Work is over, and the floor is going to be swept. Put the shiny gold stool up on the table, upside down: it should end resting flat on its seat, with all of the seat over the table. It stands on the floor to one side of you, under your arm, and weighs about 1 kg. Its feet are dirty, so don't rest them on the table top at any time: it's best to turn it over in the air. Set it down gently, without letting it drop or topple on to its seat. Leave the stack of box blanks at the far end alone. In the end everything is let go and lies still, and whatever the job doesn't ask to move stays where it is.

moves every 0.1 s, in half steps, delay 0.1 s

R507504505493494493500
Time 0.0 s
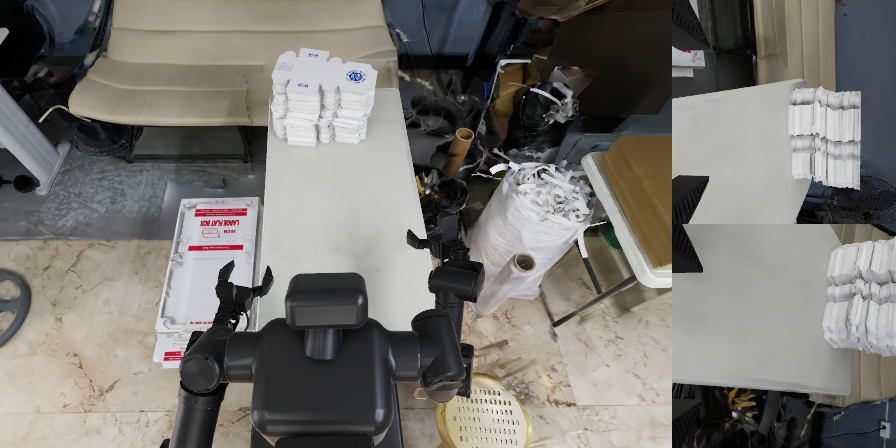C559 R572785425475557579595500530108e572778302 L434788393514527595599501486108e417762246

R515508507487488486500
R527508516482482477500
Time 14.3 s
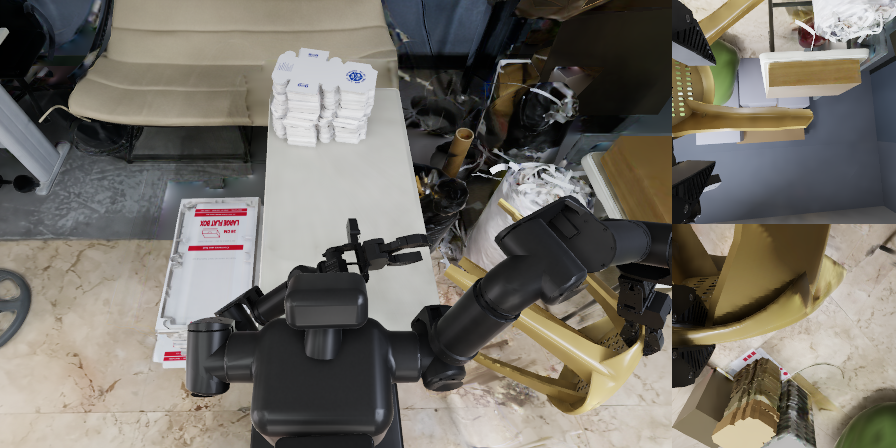C559 R673731310538586466563449441016e578637318 L563727372598510519511401494089e434774334

R445506548496522499490e485514555 L545498525495498509500e526462554
R453508543496520499490e490514546 L543502525495496509500e518458558
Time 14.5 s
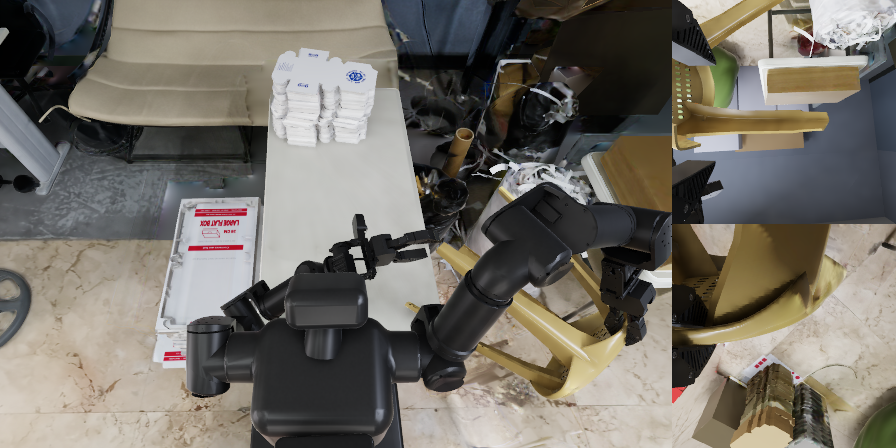C559 R667731315535586462557449436016e576638325 L567727375597513519514401496089e438772338

R461508535498516500490 L544504519499498506500
R467508530500514502490 L545506517
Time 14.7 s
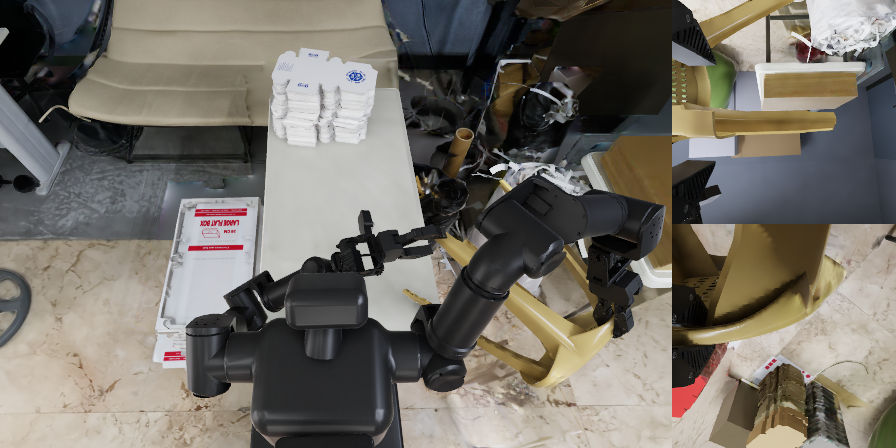C559 R663732318533585459553448433016e575639328 L570727377597516520517401497089e439769342

R482502513498508500490 L539508516e512470534
R494500501 L535508512e504466538
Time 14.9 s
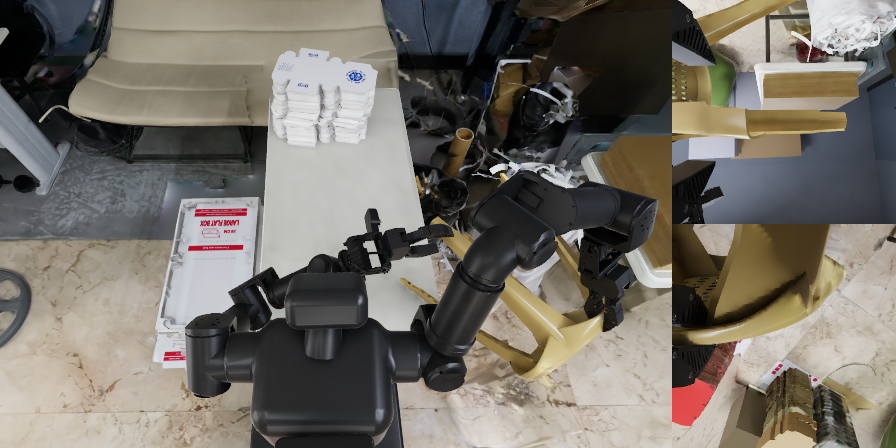C559 R659733323530586458550449430016e573641332 L576727378597516520517402497089e443766345

R499500494 L524508510
R499502496 L516508509
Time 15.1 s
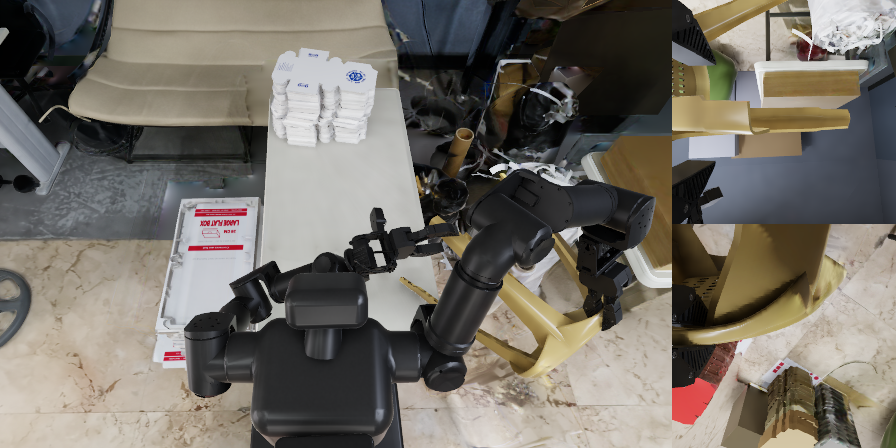C559 R659732323530585458550448430016e573641333 L579727379597516519517402497089e443763348

R499502496e507498491 L509502505e497482517
R499502496e507496491 L503502504e493484515
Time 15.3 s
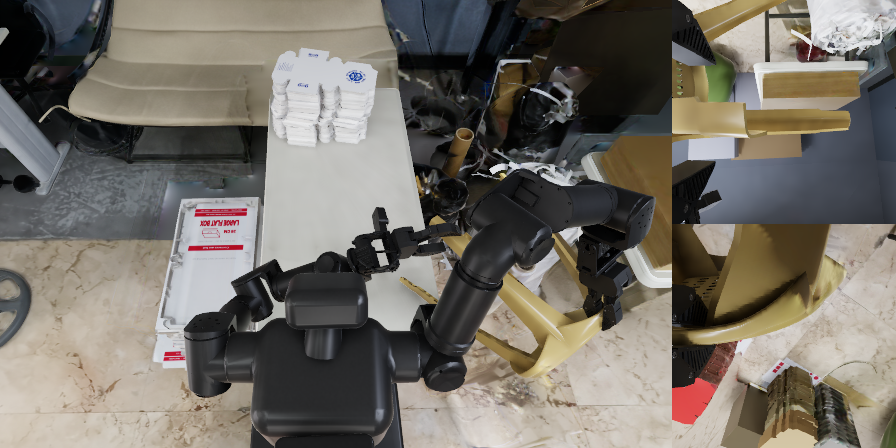C559 R659732323530585457549448431016e573641333 L581728379597517519517402497089e444762349

L499504504
L499504504
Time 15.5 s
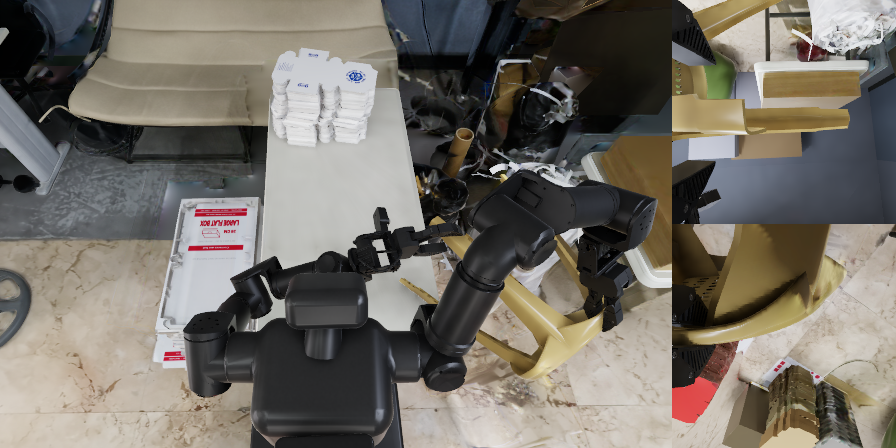C559 R659732322530585457549448430016e573641332 L581728379597517519518402497089e444761351

L499504504
L499502504
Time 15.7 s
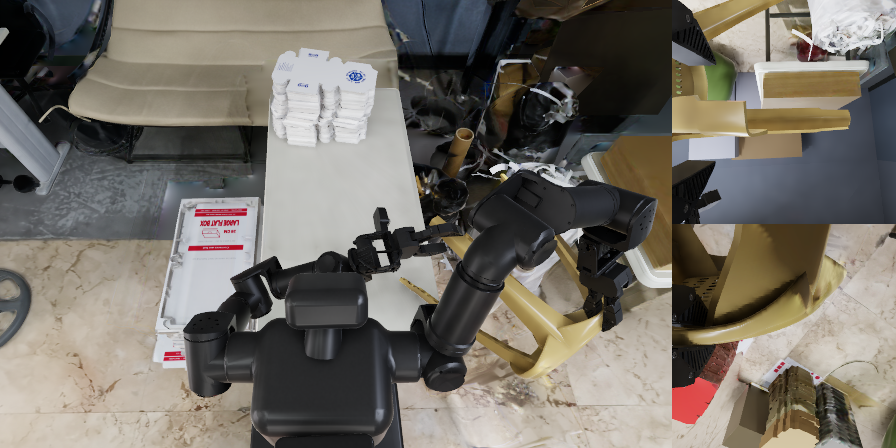C559 R659733322530585457549448430016e573641332 L581728379597517519518402497089e444761351

L499502504
hold
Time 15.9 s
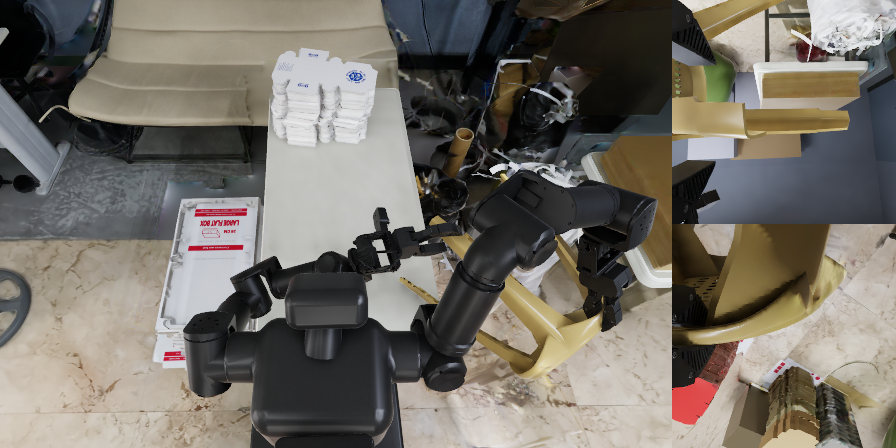C559 R659733322530585457549448430016e574641332 L581728380597517520518402497089e443761351

hold
hold
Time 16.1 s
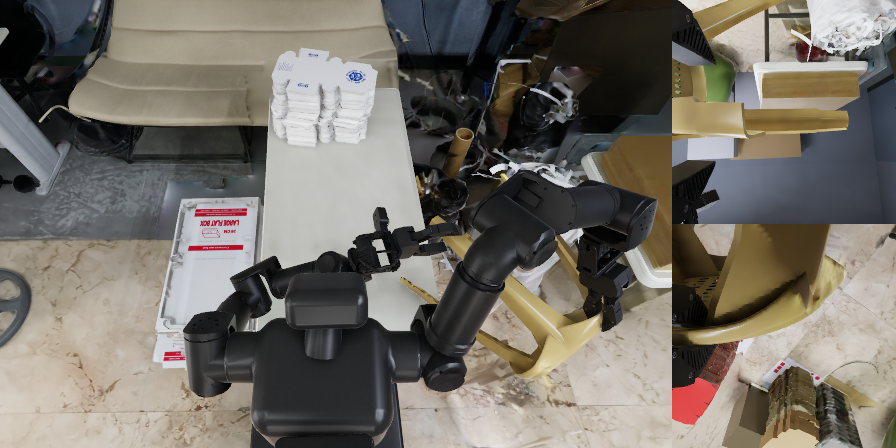C559 R659733322530585457549448430016e574641332 L581728380597517520518402497089e443761351

hold
L500498500500500500460
L500496500500500500460
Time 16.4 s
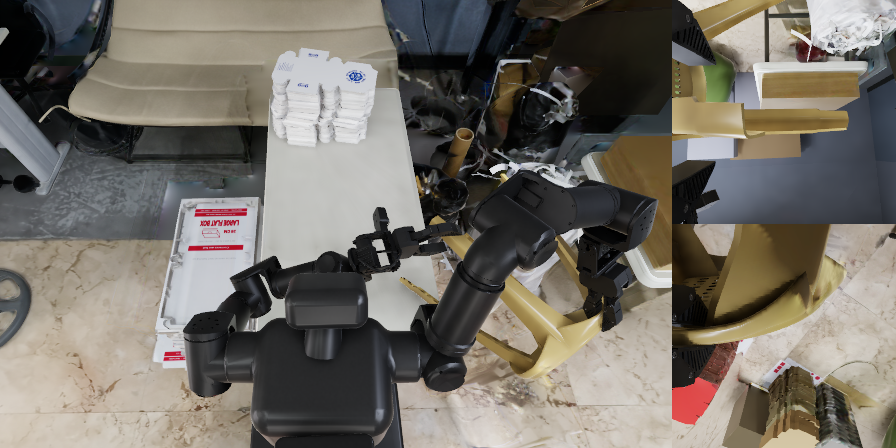C559 R659733322530585457549448430016e574641332 L581728380597517520518402497086e443761351

R492504499505504503490 L501482506505504503460e491466532
R486510500509506507490 L500468512509506507460e488444549
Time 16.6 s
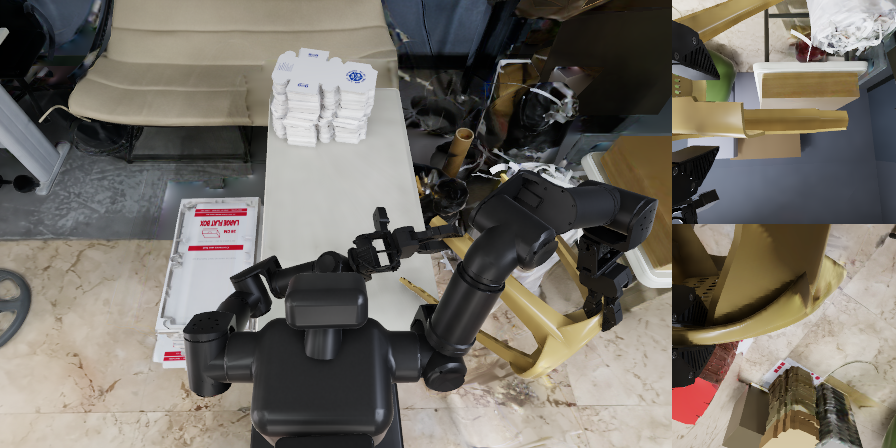C559 R659733322529586458549448430016e574641332 L581728380597517519518402497058e443759352

R478516500516508511490 L498448525520506511460
R473518498520512513490 L500438522523510514460
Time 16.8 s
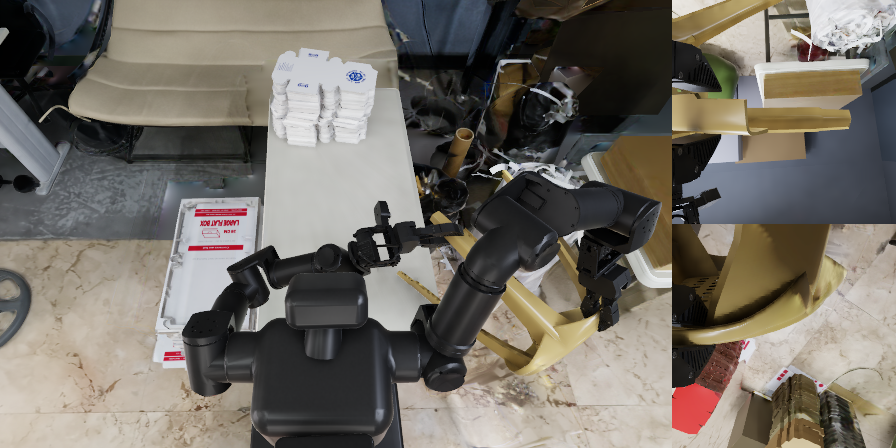C559 R657734323526588460549453427016e574640330 L581724381597519518520402493039e442753357

R461524499527514516490 L499422518529512517465
R457528499531514517490 L500414514532512519465e496380558
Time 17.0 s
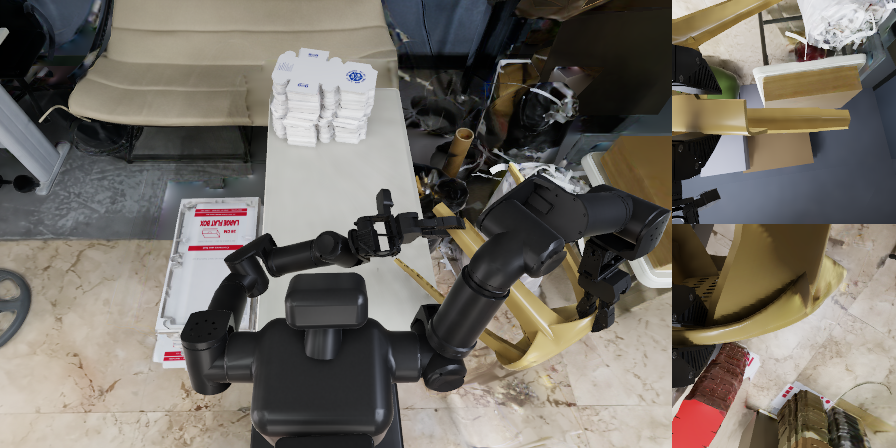C559 R654736323520592466548461421016e576639327 L581718383596523515525405484037e442745362

R456530504534512519490 L501410506534512519465e496370549
R453532510536512520490 L500410502538510518490
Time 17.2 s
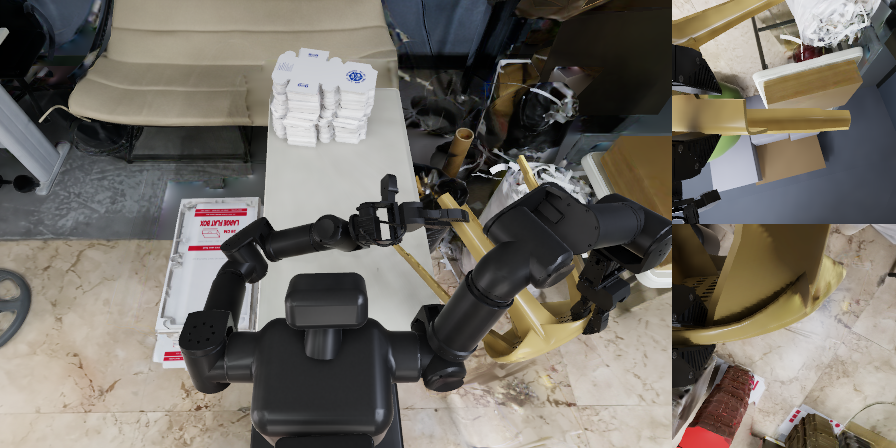C559 R650739323513596476547473416016e577638321 L581710384595528513530409473037e442734367

R450534515536512518490 L499416492538510518490
R450534517536510518490 L497418484535508516490
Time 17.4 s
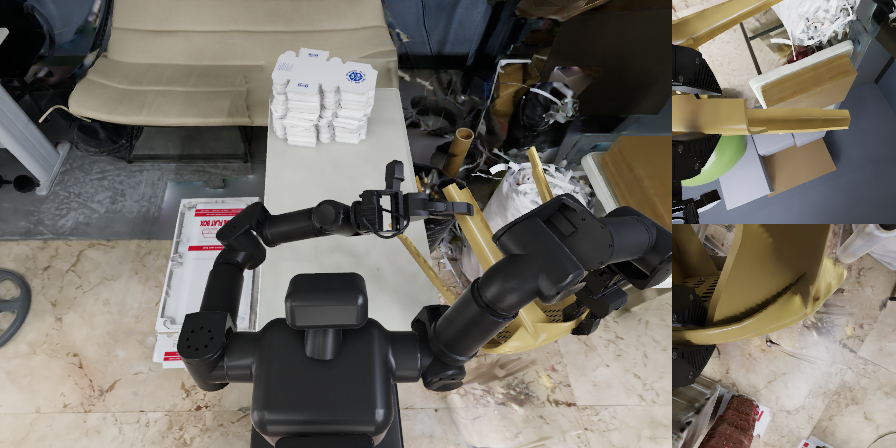C559 R645742324506599487545486412016e578636315 L581701384594532514535415460037e442723370

R448536525536508518490 L495424481535506516490e495380507
R447538531538506518490e506496450 L494428477537506516490e490376500
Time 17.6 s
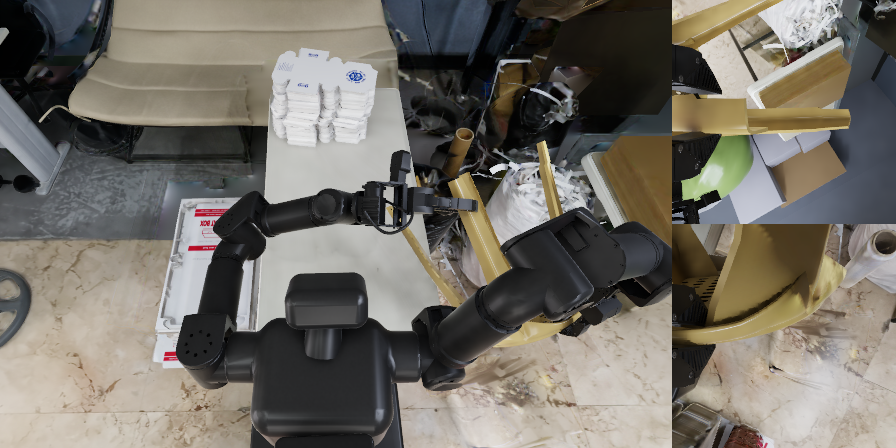C559 R640745326500600499542499409016e579635309 L580694382592536515538422450037e442713371

R441542545538506518490e507500456 L492436477539504516490
R439542549536506518490 L490444475537504516490
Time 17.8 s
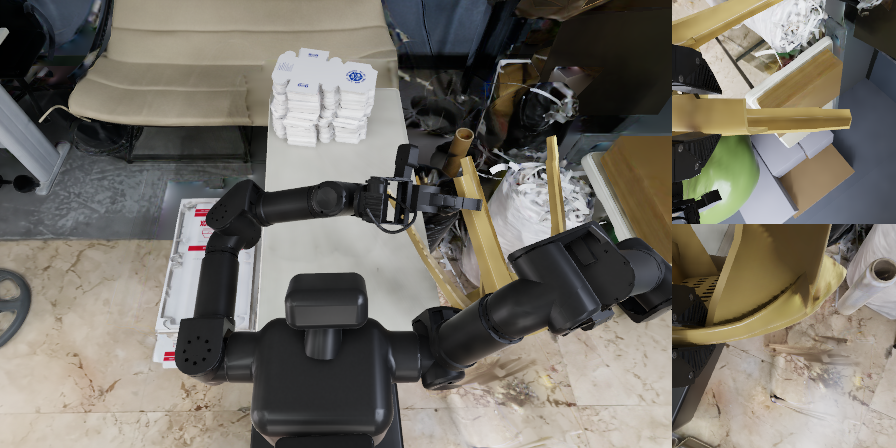C559 R635749329494599512540513409016e580635303 L580688379590539518541432439037e441701371

R437546559538504518490 L490454475537502516490e493408481
R439546569540502520490 L488458476537502516490e490406475
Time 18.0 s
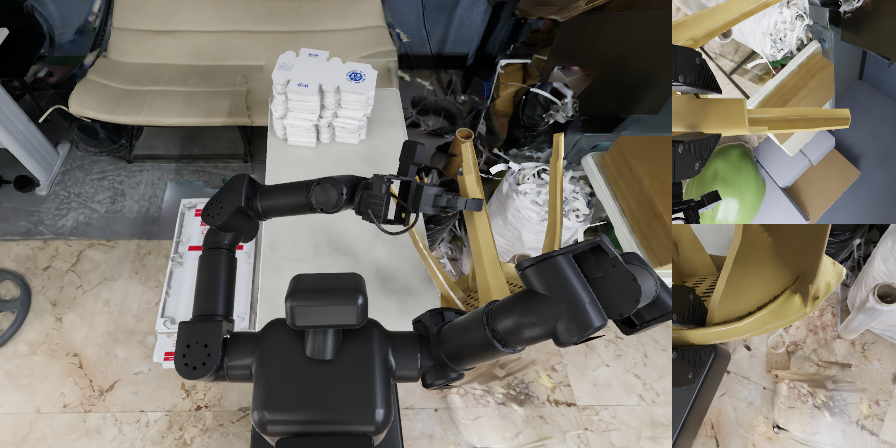C559 R630754334489597524538526411016e581636299 L579684377588542522544443431037e441693370

R436546578538498520490 L487468474537498516490
R435544582538496520490e550530473 L487474474537496516490
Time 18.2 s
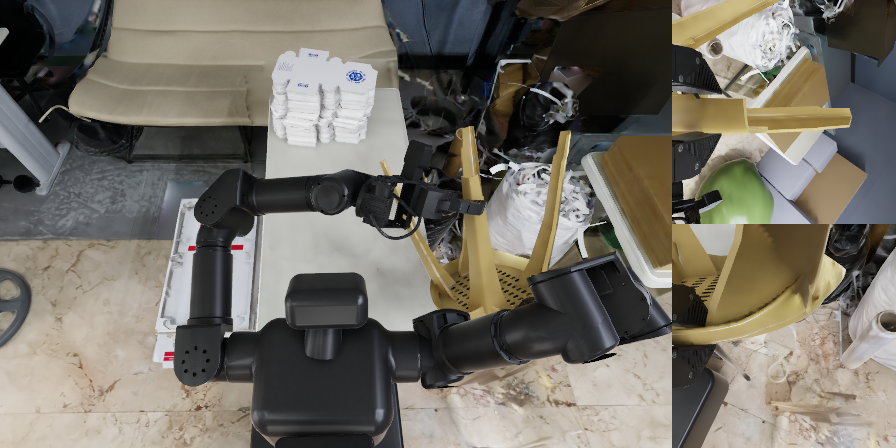C559 R624758341484592536536540415016e585638294 L577680374586544527547454424037e440684368

R436542590536494520490 L492482475537494516490
R437542592534492521490 L494488477535492516490e503424461
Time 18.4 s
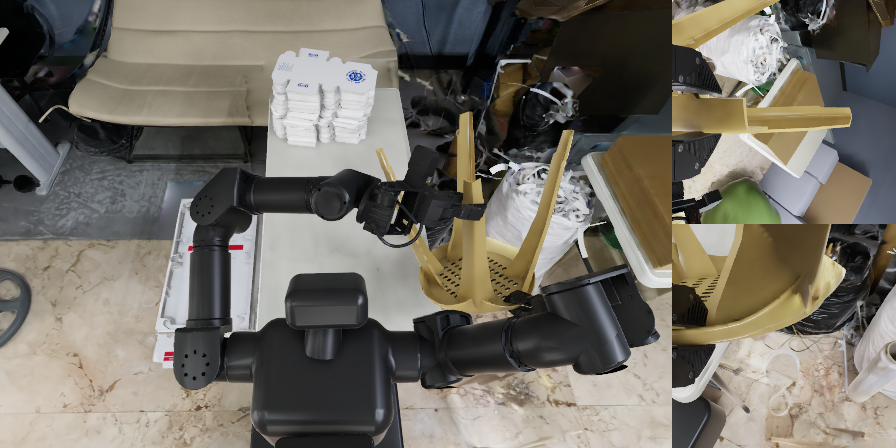C559 R619763349477585547535552422016e590641291 L576679372583545534551467420037e441678365

R435538596532490519490 L493496485533490517490e501426459
R432532601530490519490 L491498493531490515490
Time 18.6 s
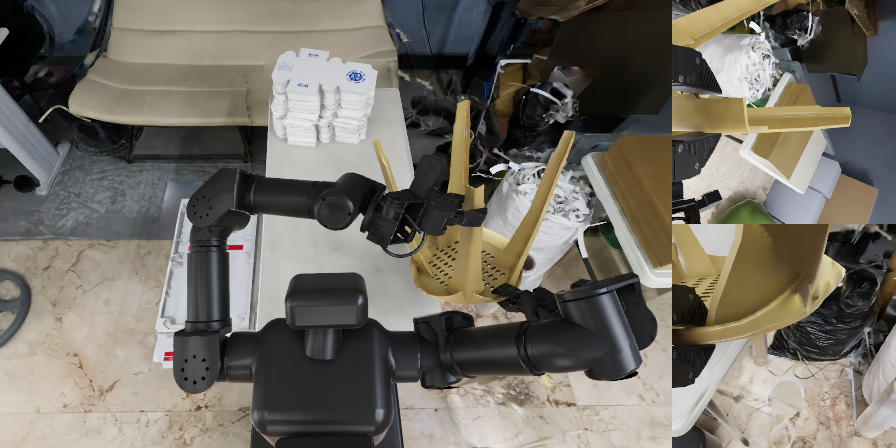C559 R615766356473580553534560427016e595644291 L576679370580546539554476419037e441673363

R434526603525490518490 L488502510525490514490
R435520605523490514490e564568509 L483504521522490512490
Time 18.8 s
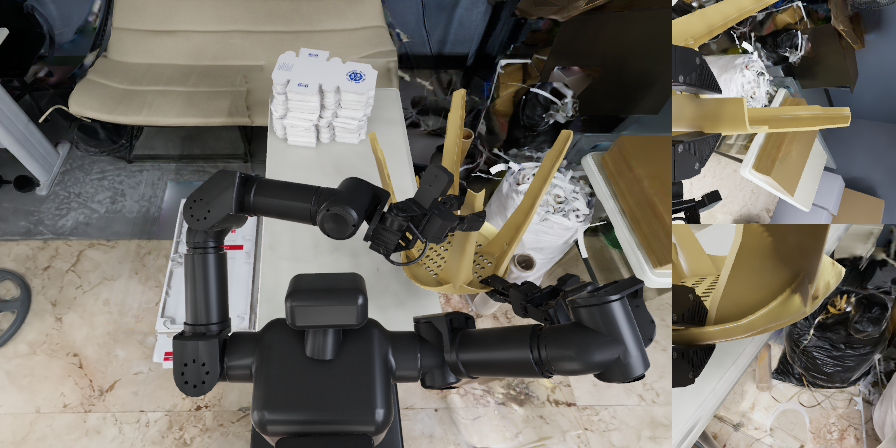C559 R607771368464571560532570436016e604651291 L574680370574546548559490420037e442667359

R437510608520488513490e561572512 L483500529520488511490e497462472
R435506608520486513490 L483498531518486509490e499460470
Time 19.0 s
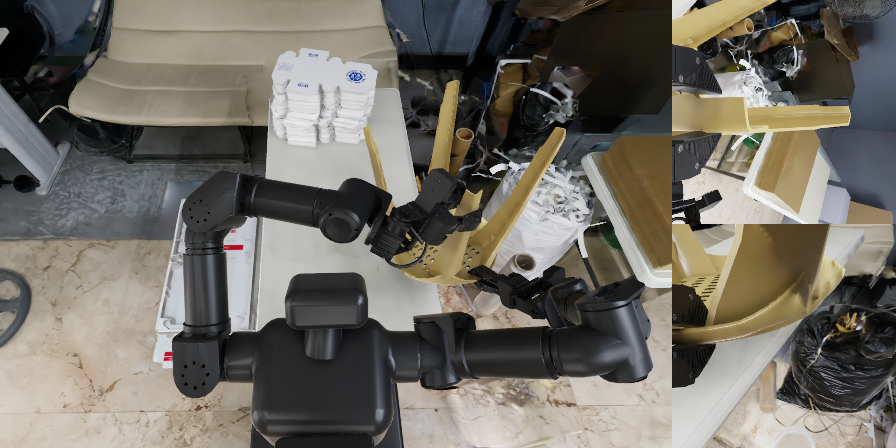C559 R601773377459566563531575442016e610658293 L573681373570546554562498421037e442664357

R431502609518484513490 L478498538516484509490
R429502606515484514490 L475500543514484508490
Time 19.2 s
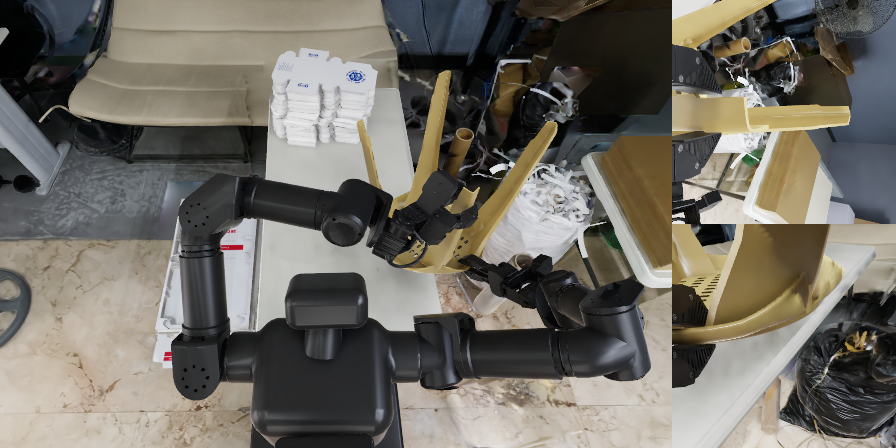C559 R595774387454561565531579448016e615665295 L571681376566546560566505425037e442661354

R426506600510486510490 L463506555509486505490
R423510596507490507490 L450510563507490503490
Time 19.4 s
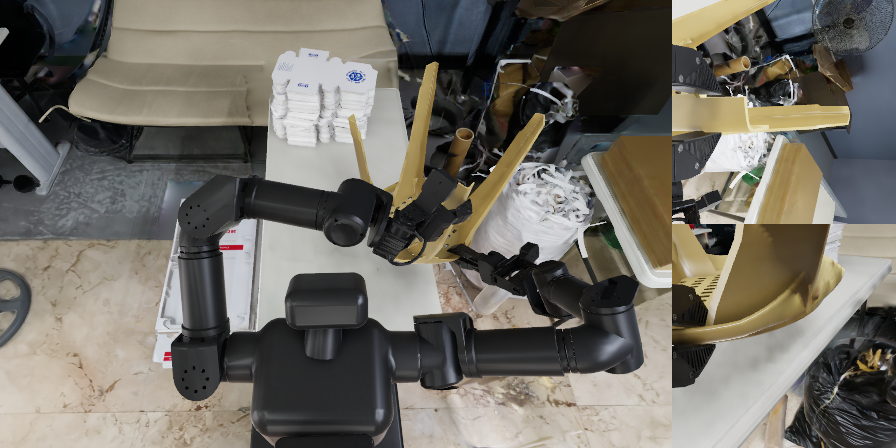C559 R589776397448557564532582452016e620673300 L568682381561545566570510429037e441660354

R418518591505494505490e532598533 L435518568502492502490
R415522586505494503490e528608534 L427524569
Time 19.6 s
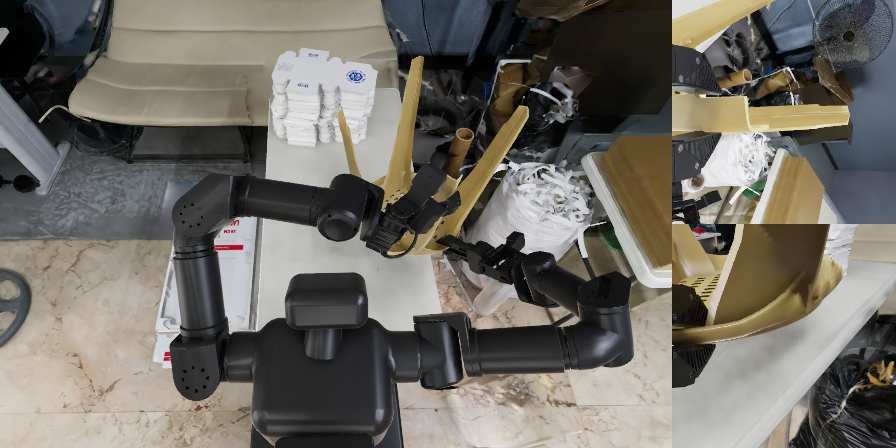C559 R583777404445556563532583454016e622679303 L564684386558545568572511431037e438661355

R414530578504494501490 L420532566502496498490
R416532575 L419536563501494496490
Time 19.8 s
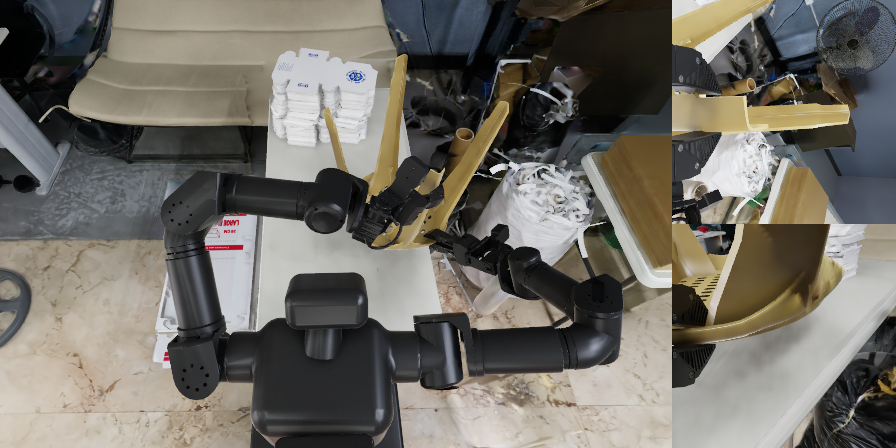C559 R575781411444556561533583455016e625690306 L556687394557545569573512432037e431663357

R410542564503496504490 L418544557499494496490
R407546559 L418546553
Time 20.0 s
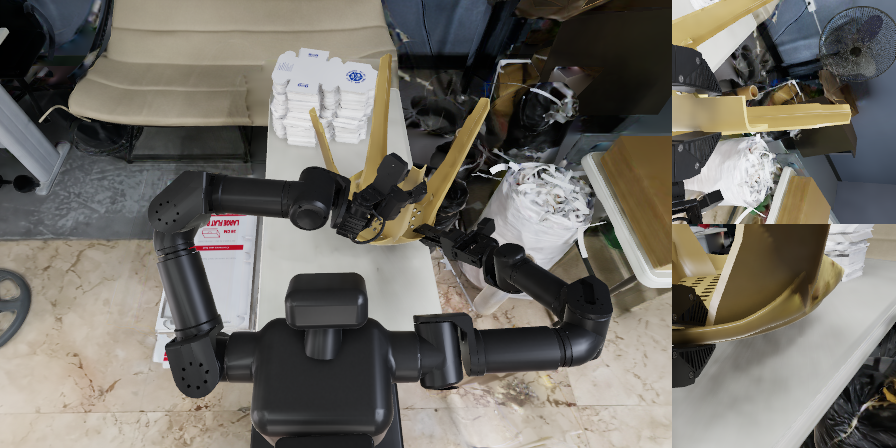C559 R565786420443556560535583456016e626704311 L546693401555545570574511434037e421668359

R410552552501498504490 L419552546
R413556547 L420556540501498496490e422570505
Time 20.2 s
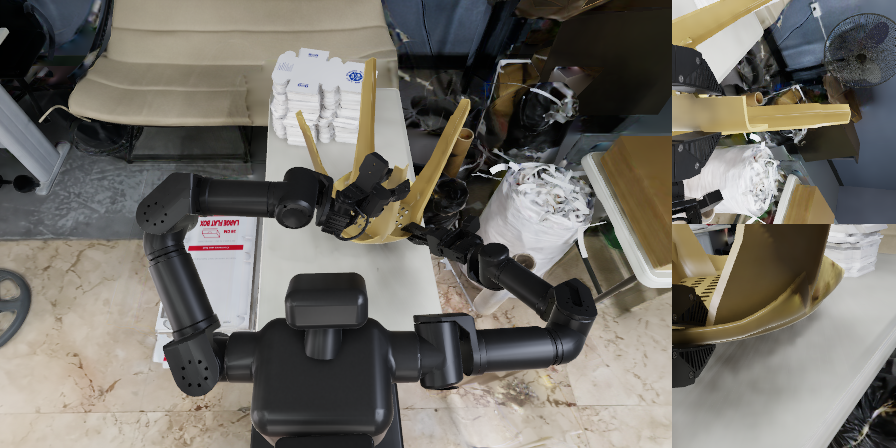C559 R557792424443556559536582456016e625716315 L537699407555545570575511435037e413673359

R425556537 L430556528e432570504
R434554528 L441554520
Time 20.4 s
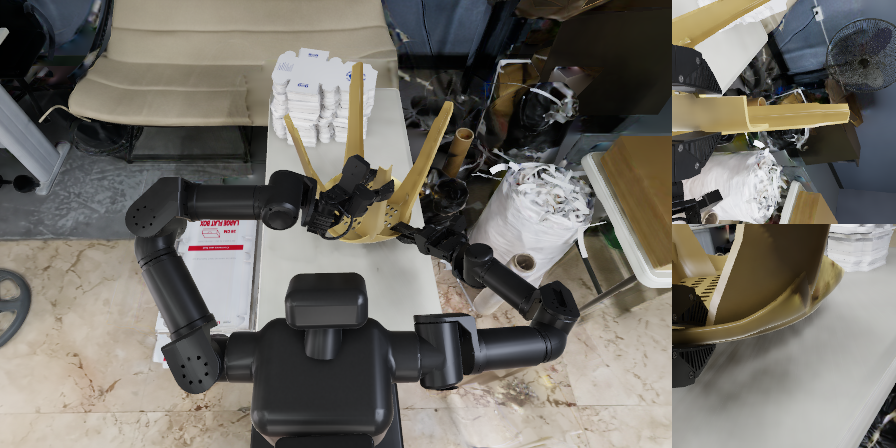C559 R549799428442557559536582456016e621727319 L529706411555545571575510435037e406680360

R446544519 L457544509
R456540514 L468538501502500500490
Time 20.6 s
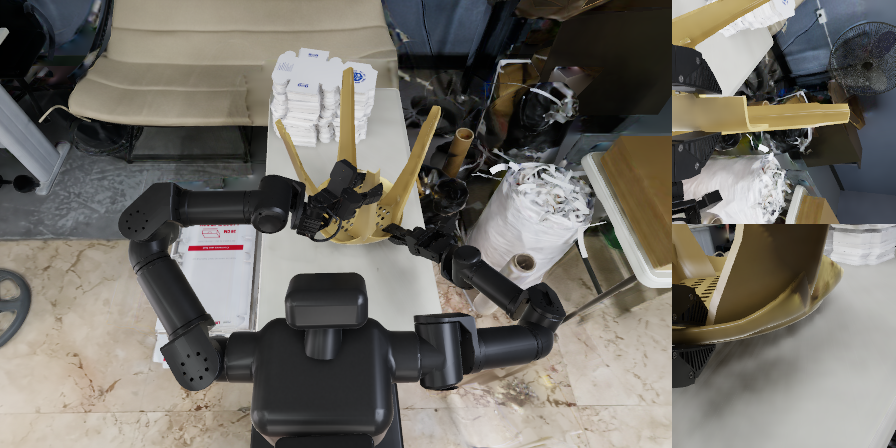C559 R543805430442556559536582456016e618734321 L523712412555545571576510435037e400685359

R468528512505502505490 L481526497
R473520511505504505490 L491518495504502501490
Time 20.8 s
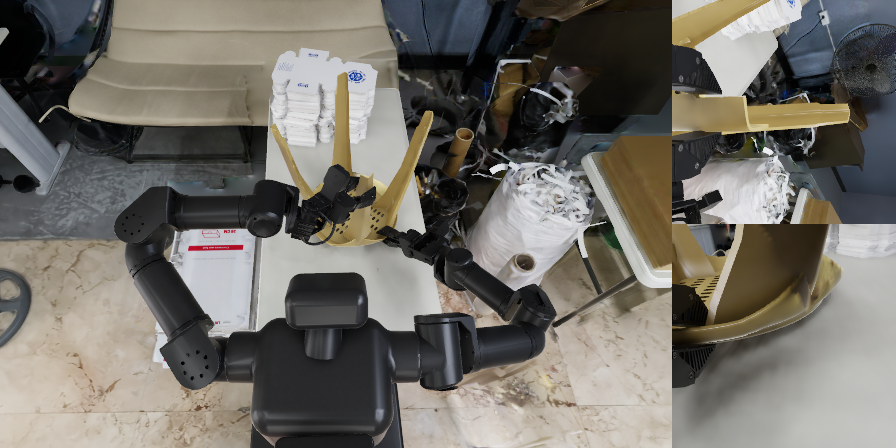C559 R539810431442556559535583456016e616738323 L520717413554545571576510435037e397688359

R483510509505504505490 L497508494
R485504505 L497502496
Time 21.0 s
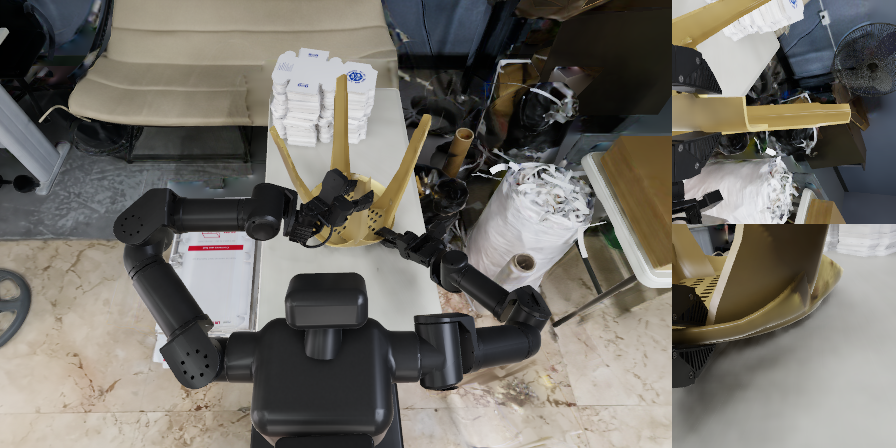C559 R538812431442555560534583457016e614741323 L519719412554545571575512435037e396689358

R491496506 L500496498
R493492507 L502492500
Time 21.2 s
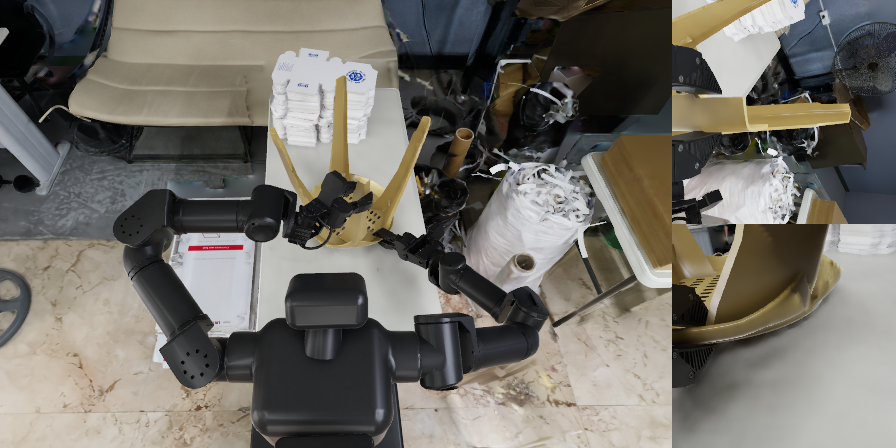C559 R537813431442555560534584457016e614741323 L519720412554545571575512435036e396690358

R495490507 L504488499
R495490507 L504488499
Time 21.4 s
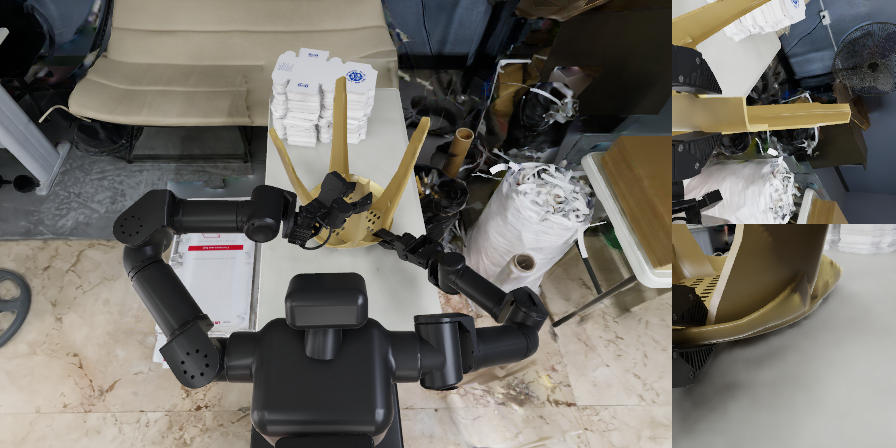C559 R537814431442555560534584457016e614742323 L519720412554545571575512435036e396690358

R495490507 L504488499
R495490507 L502490500
R497492505 L502492500
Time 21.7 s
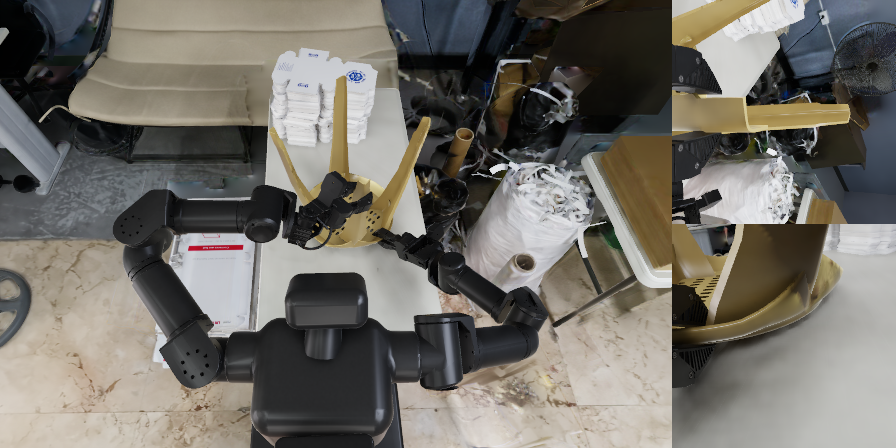C559 R537813431442554561533584457016e613742323 L519720412554545571575512435036e396690358

R499494504 L502494502
R498496502 L500496502
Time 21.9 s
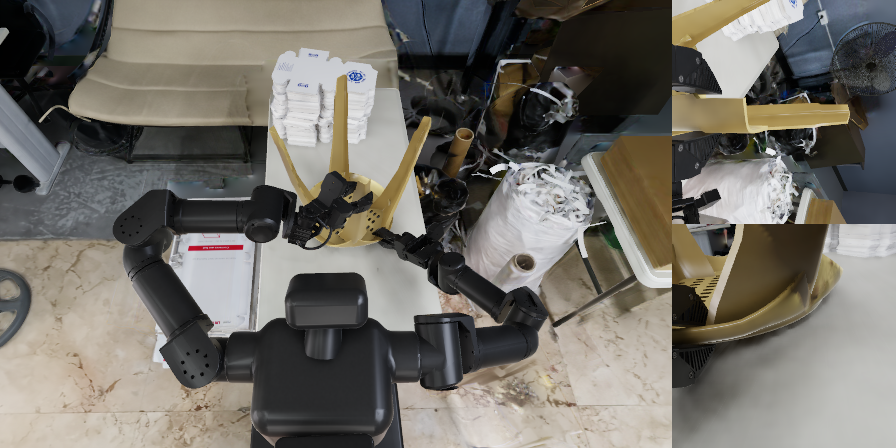C559 R537813432442554561533584457016e613742323 L519720412555545571575512435036e396690358

hold
hold
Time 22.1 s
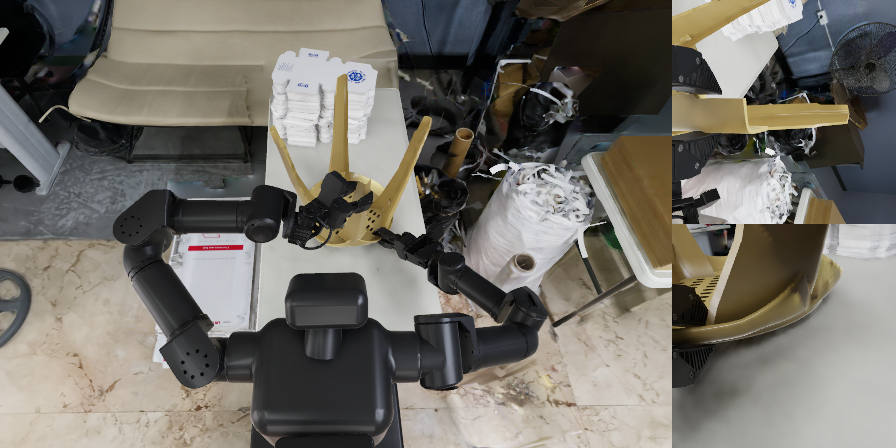C559 R536813432442553561533584458016e613742323 L519719412555544571575512435036e396690358

hold
R500504500 L500504500
R500510500 L500510500
R500512500 L500512500
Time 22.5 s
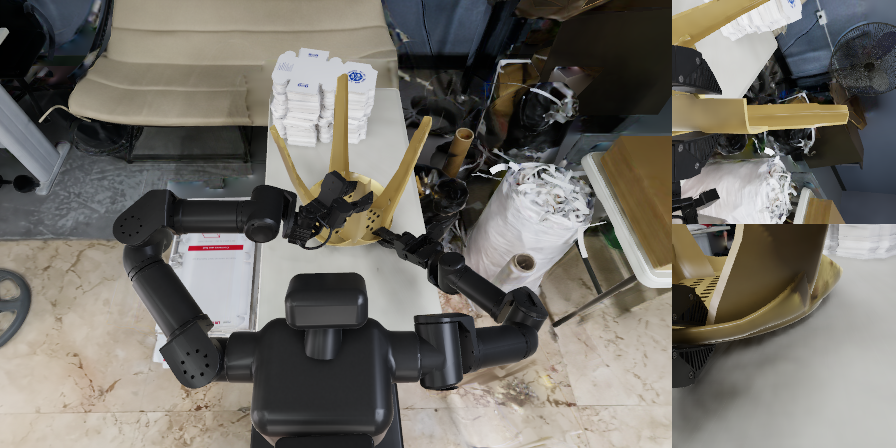C559 R536812432441553561532585458016e613742323 L519719412555544571575512435036e396690358

R502514498 L500516500
R501516496 L502516500
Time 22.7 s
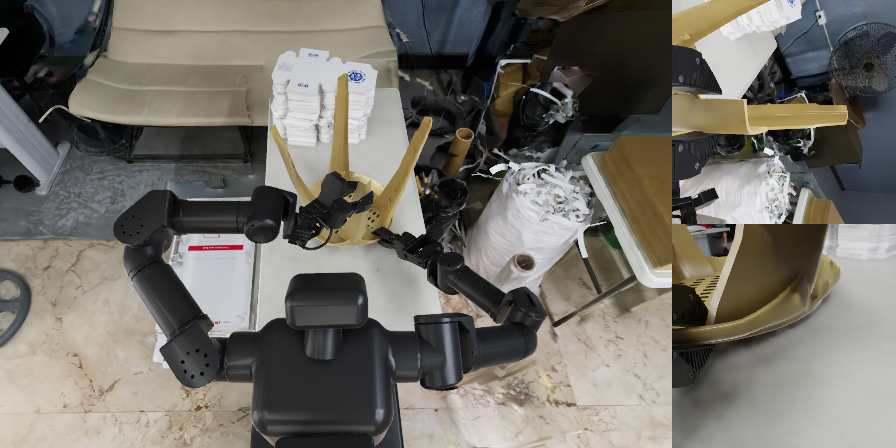C559 R536813432441553562532585458016e613743323 L519720412555544571575512435036e396690358

R501516496 L500516500
R499514496 L500514500
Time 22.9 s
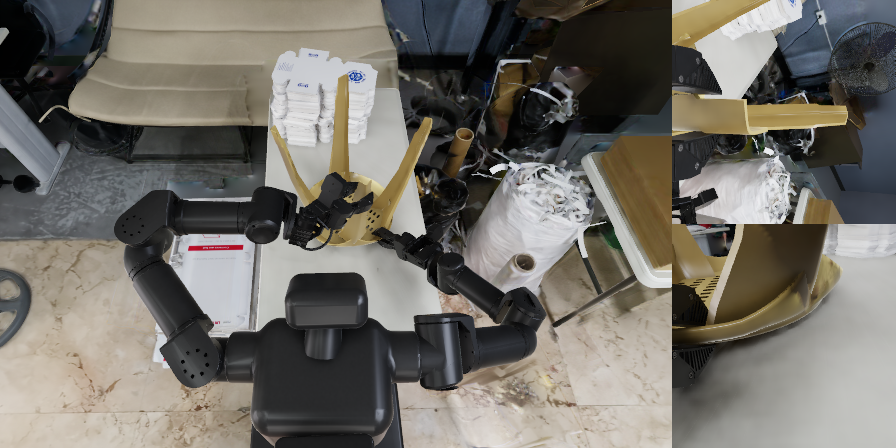C559 R536814432441553562532585458016e613743323 L519720412555544571575512435036e396691359

R499514496 L500514500
R501512496 L500514500
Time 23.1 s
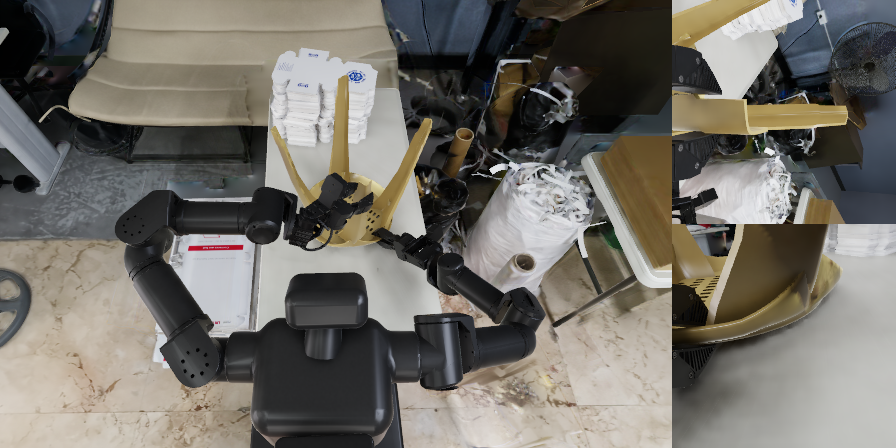C559 R536815433442553562532585458016e612743324 L520721412555544571575512435036e396691359

R501512496 L500514498
R501512496 L500514498
